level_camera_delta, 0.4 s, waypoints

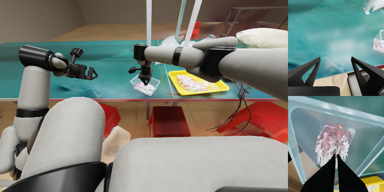R 7 389 482, 0 100 1, 31 -1 95, 5. L -323 292 453, 14 70 70, 98 0 -20, 89. Base. Camera 424, -1 72 69, 100 2 0

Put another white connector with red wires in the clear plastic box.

R499498501500500500495 L500500500500500500500
